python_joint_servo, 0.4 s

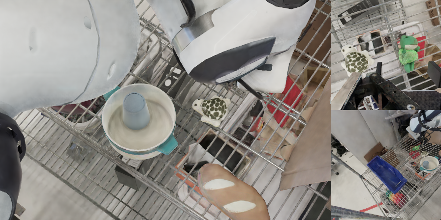R joints 4 57 -15 -79 30 141 79, 772 -77 81, 20 10 -98, 95 -26 16, 72. Camera 323 -244 912, 32 26 -91, 62 -78 0
arm.servo_j([0.075, 0.990, -0.256, -1.371, 0.525, 2.467, 1.378])
arm.gripper.move(0.072)

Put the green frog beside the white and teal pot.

arm.servo_j([0.088, 1.072, -0.281, -1.252, 0.501, 2.427, 1.452])
